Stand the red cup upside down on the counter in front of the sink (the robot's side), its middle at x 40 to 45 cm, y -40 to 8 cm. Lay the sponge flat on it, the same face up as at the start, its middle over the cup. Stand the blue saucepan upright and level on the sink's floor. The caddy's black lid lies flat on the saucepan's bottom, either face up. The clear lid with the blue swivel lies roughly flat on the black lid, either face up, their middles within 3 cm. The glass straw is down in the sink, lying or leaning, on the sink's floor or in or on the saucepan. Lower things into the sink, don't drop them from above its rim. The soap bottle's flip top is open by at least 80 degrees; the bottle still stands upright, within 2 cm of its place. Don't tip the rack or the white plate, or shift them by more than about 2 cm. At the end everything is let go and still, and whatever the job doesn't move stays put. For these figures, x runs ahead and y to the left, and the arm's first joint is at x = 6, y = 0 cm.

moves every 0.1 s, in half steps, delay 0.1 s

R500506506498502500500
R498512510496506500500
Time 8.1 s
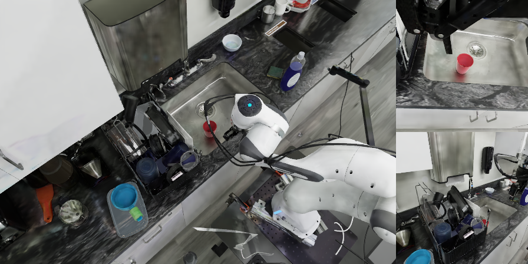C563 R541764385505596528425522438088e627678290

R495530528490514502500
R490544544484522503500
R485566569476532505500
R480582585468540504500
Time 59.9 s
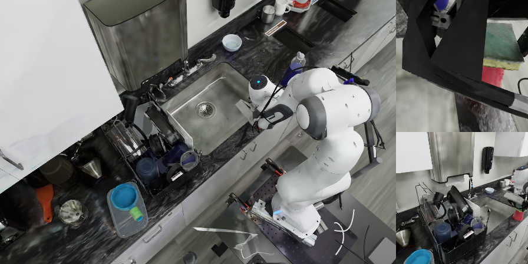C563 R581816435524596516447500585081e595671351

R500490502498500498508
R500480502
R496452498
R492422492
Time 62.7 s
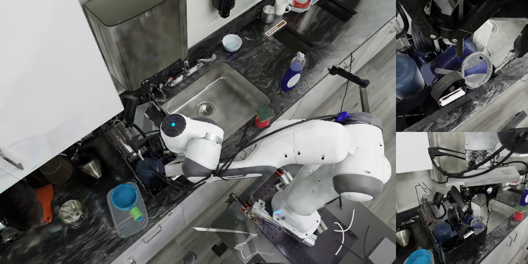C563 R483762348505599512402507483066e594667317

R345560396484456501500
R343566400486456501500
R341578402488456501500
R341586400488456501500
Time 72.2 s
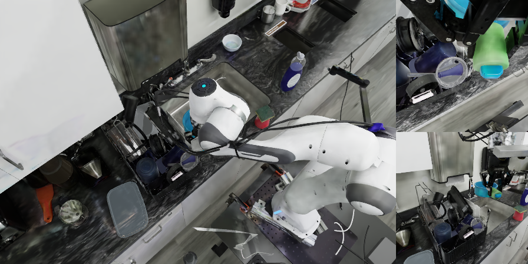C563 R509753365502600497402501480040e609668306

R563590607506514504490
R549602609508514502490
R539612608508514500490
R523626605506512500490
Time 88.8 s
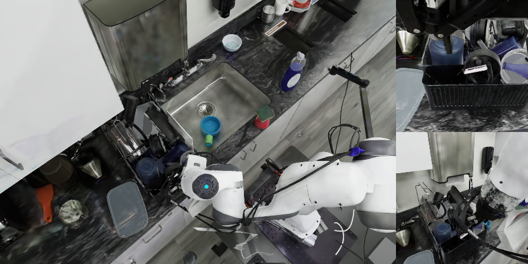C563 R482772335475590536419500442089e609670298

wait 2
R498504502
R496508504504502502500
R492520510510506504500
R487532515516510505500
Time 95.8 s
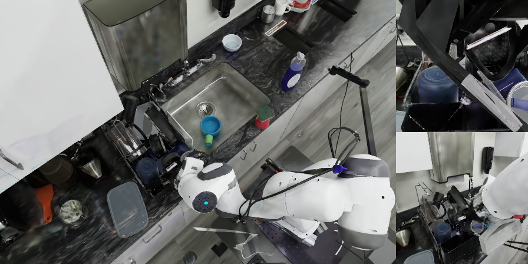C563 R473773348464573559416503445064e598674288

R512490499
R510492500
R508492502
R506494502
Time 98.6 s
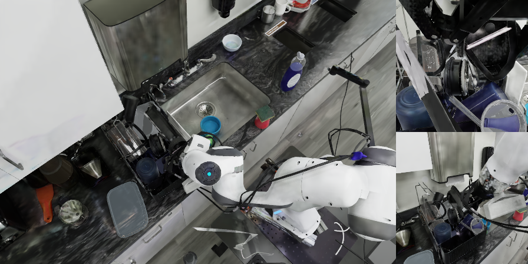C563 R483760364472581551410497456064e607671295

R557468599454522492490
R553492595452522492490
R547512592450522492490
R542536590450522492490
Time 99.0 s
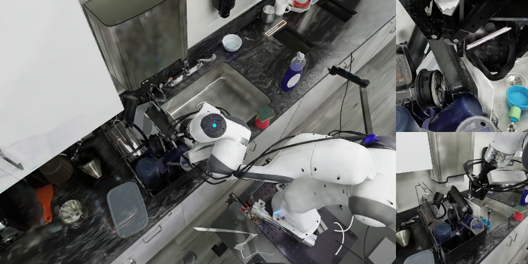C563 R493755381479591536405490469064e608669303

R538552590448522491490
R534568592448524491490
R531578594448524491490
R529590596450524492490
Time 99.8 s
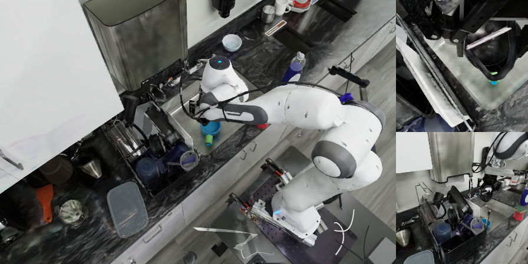C563 R506776408486599494401486501064e592667331

R522636591448526491490
R520646589448524491490
R520652589448524493490
R518662589446524493490
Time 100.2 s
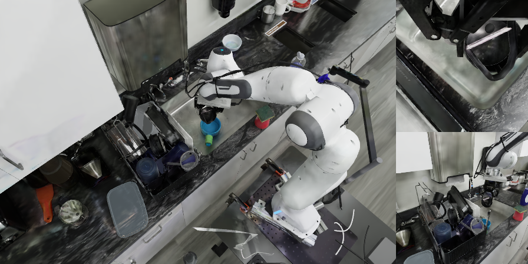C563 R511795420486595473402491517064e581675353

R518668587446526493490e425638679
R516672585448524493490e433658673
R514674585450524494490
R510660575454520494490
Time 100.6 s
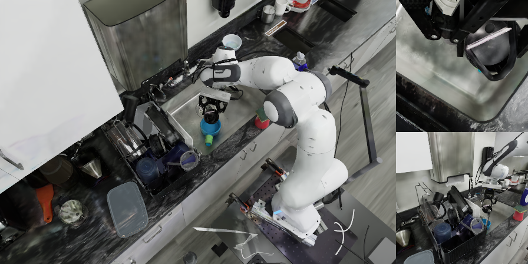C563 R515818432483587453405498532064e574691375

R509646567458518494490
R507618554466514492490
R506596546472512493490
R502566532478510491490
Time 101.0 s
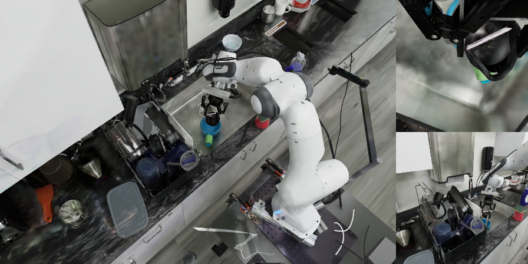C563 R517836441478578441408503538064e571711390

R499546520482508491490
R500528510486506491490
R502518502490504492490
R504512496492504492490
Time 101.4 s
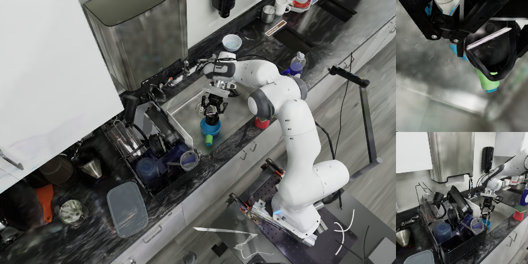C563 R516841444477575439409505540064e571720395

R506510492492502492490
R509510488492502492490
R509512486492502492490
R508514490494502492490
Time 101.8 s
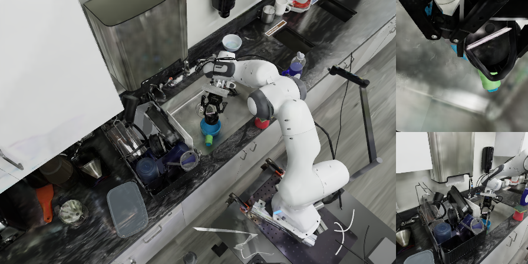C563 R516840444477575437409506541064e571722395

R508514494496502494490
R506508498
R504502500
hold
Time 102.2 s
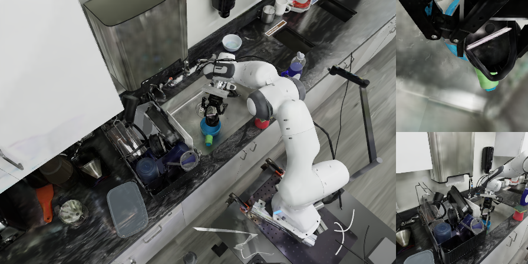C563 R517842443478574436410509542064e571723396

hold
hold
hold
R504500498
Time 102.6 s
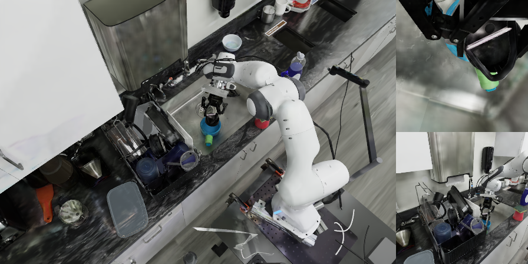C563 R516842443478574436410509542064e571723396

R504500498
R504498498
R504498498
R502498498
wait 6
R500512498
R502526496
R500556496
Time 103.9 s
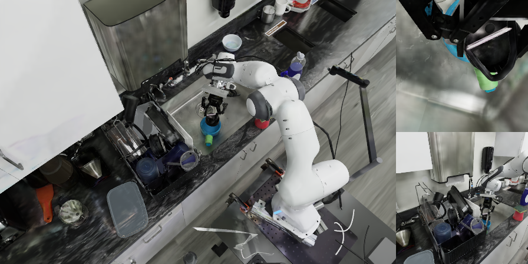C563 R517842443479574436409510541064e570724396

R500586498
R498602502
R494610508
R491604514
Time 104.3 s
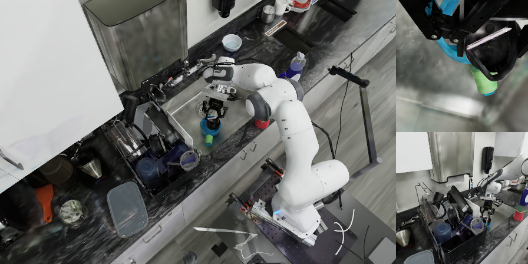C563 R518851441480573435410512542064e570728397

R487598519504498504490
R487584521506498504490
R487572521506498504490
R489566523506498504490
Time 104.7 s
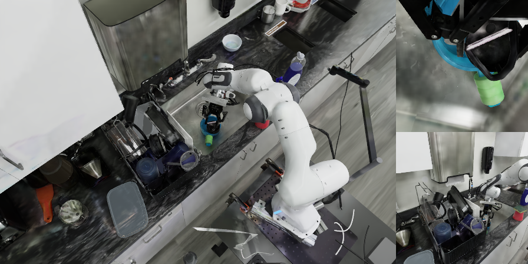C563 R518858440480573434410512541064e569734398

R491564520506500504490
R493564518506500504490
R493562518508500502490
R495562516508500502490
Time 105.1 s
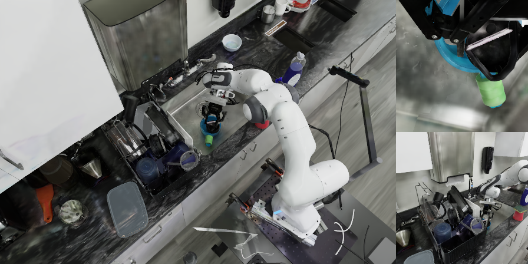C563 R517858441480573434409512541063e569735398

R495562516508500502490
R495562516508500502490
R495562516508500502490
R495538518508500502490
R493514518508500502490
R493504520508500502490
R491494522506500502490
R491492522506500502490
R489494519
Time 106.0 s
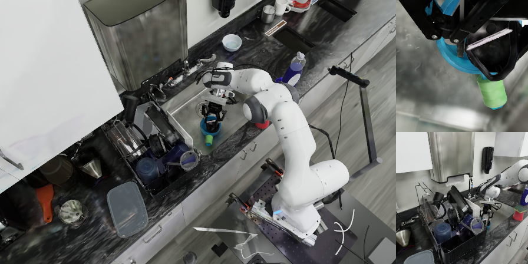C563 R517857442480573435409511541063e569735398

R491506516
R493516512
R496530508
R496540508
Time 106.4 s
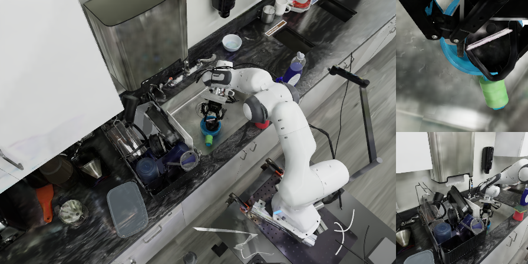C563 R517857443480574436409511541063e569735398

R494550508
R494556510
R491556514
R491556516
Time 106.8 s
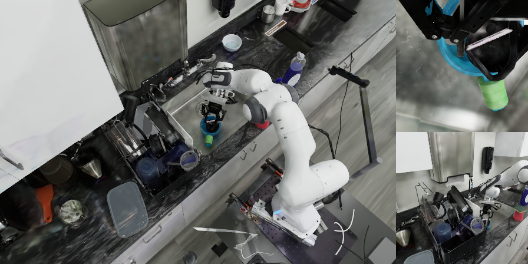C563 R517859443480573435409511541063e569737398

R493556514
R493556512
R493548512
R491534514
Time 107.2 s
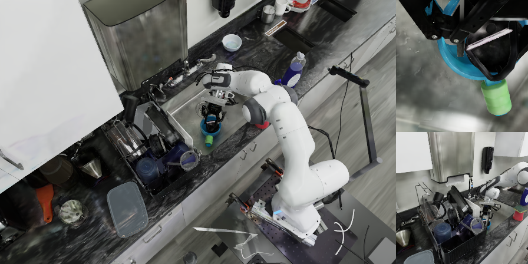C563 R517863442480573435410512541063e569739399

R489524515
R489522515
R491520512
R494516508
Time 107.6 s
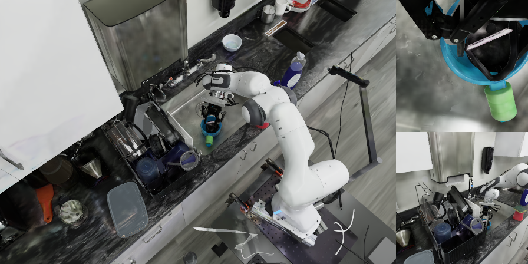C563 R516864444480574436410511541063e569742399

R496512504
R498504502
hold
R500496500
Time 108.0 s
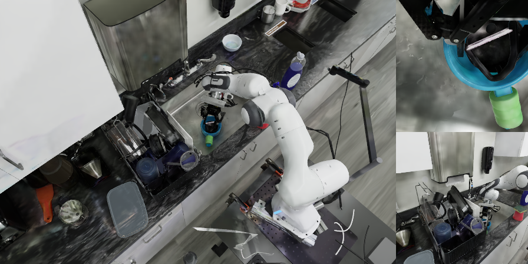C563 R516866444480575437409510541063e569744399

R500494498
R502494498
R502496496
R502496496
R502496496
R502496496
R502496496
R502496498
R502496498
R502496496
R502496496
R502496496
R502496498
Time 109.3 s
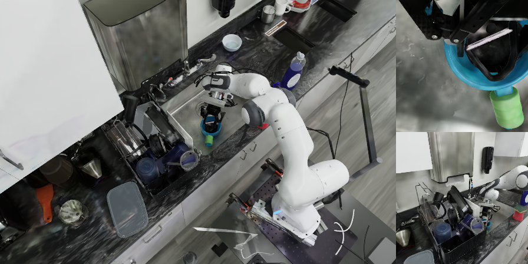C563 R516866444479574436409510541063e569744399

R502496498
hold
hold
hold
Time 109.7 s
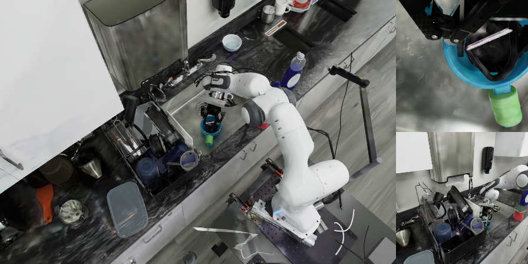C563 R516865444479574436409510541063e569743399

hold
hold
hold
R500502502500500500514
R500500502500500500509
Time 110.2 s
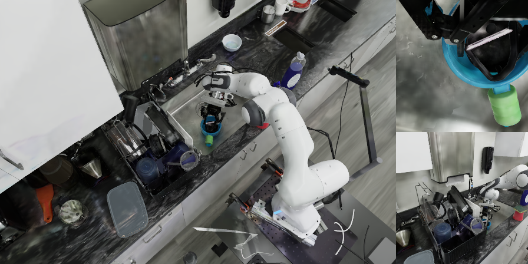C563 R516865444479574436409510541063e569743399

R498500502500500500509
R498500502
R500490504
R500480506
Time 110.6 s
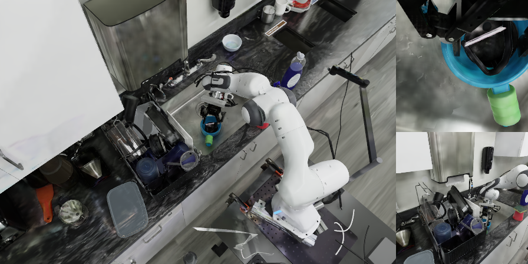C563 R516865444479574436409510541072e569742399

R502450510
R505422512
R506398500500502498500
R509382486
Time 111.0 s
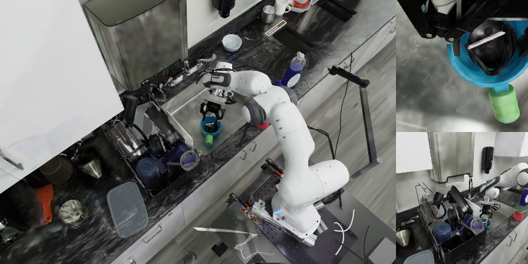C563 R515858447478575438409508541072e569737398

R508374458500506494495
R507372436502510492495
R502366416504514490491
R497360402508516490495
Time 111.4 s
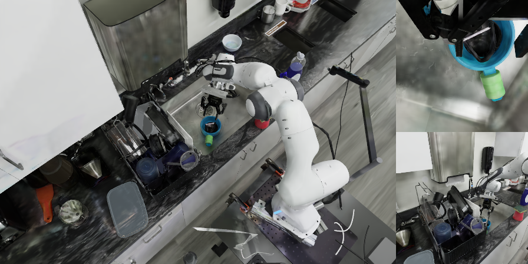C563 R516841444478577440410508543066e571719393

R493348390512520491492
R494336384514522491500
R496328380514524491491
R498326380516526491495
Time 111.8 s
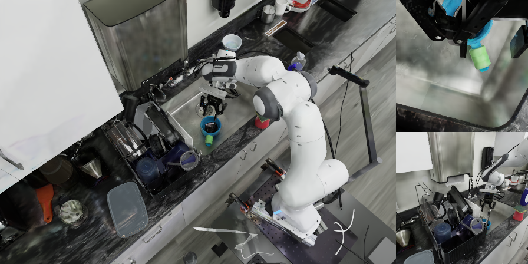C563 R514820431479581446413509548056e573696379

R494330382516526491491
R488338383516526493495
R478348383516526493490
R470358384518526495494
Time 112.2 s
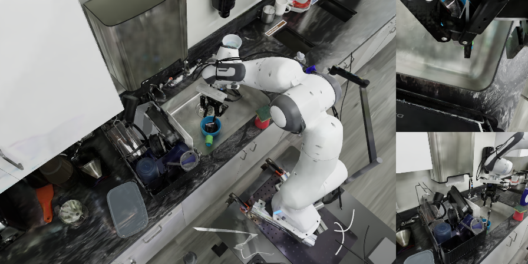C563 R512796415479586454418510556047e580677358

R460372384518526495491
R454380384518526495495
R444392383518526495500
R436400383518526495500
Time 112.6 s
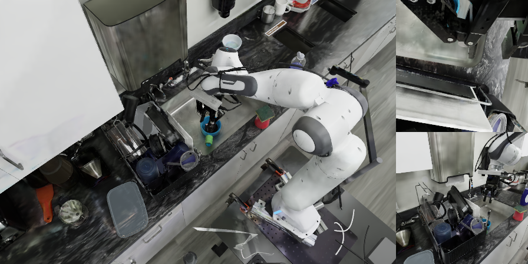C563 R505779397478591464423507564037e589668337

R424414382518524493500
R416424382516524493500
R404440381516524493500
R394452383516524495500
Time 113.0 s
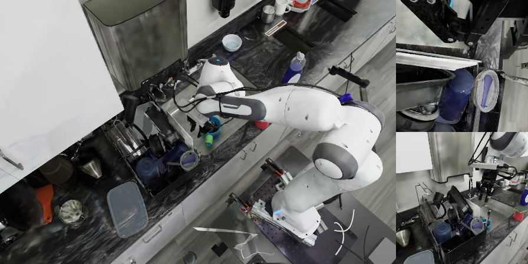C563 R494768378479594474430504571037e595666324

R397466397514520495500
R404474409510518496500
R425480438506516498500
R438478463502514500500
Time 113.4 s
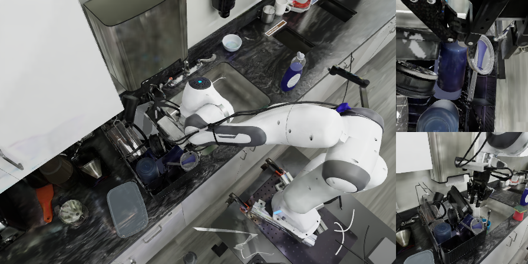C563 R482766362481597483435501576037e596666319

R453478486500510502500
R462480498498508502500
R468482504498506502500
R468484504496506502500
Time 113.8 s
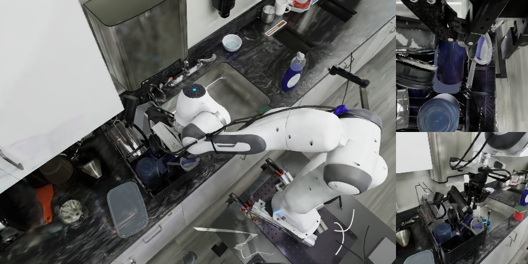C563 R480765360481597485437500577037e595666318

R468484502496504504500
R468484502496504504500
R472486501496504504500
R478490499
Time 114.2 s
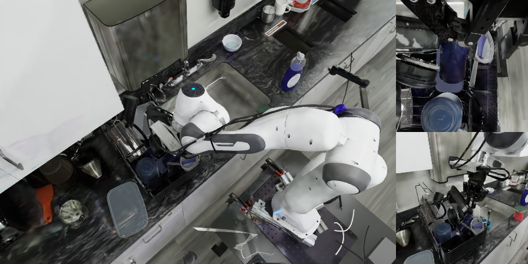C563 R478764360480597485438499578037e594666319

R488496499
R496498498
hold
R504500498
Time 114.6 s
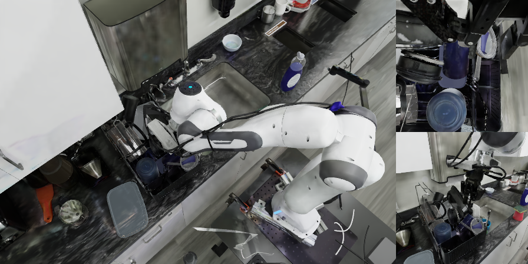C563 R476763360480597484438500579037e593666320

R504498496
R504498496
R504498496
R504498498
R504498498
R504498498
R504498498
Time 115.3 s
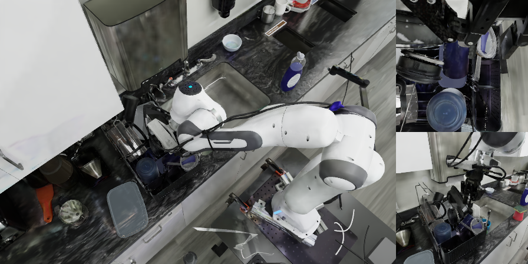C563 R476763360479596484438500579037e593666320

R506498498
R506500498
R506500498
R506500498
R506502498
R504502498
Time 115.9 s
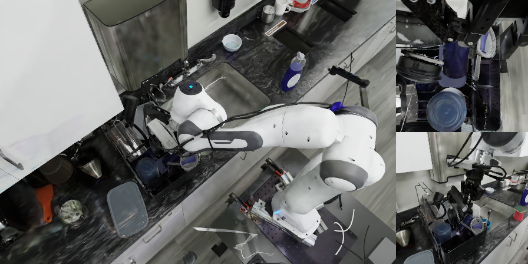C563 R476763360479596484439500579037e593666320

hold
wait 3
R498512500500502500500
R494522498500504498500
R486556495500512500500
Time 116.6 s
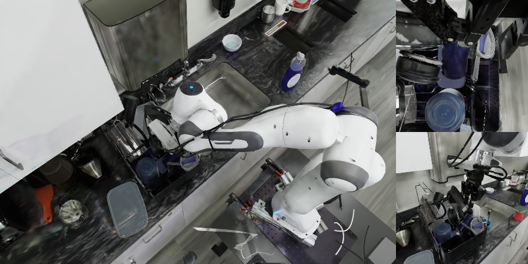C563 R477764360480597484439500579037e593666320

R476584493500520500500
R466610490500526500500
R461624488500528500500
R461614488500522500500
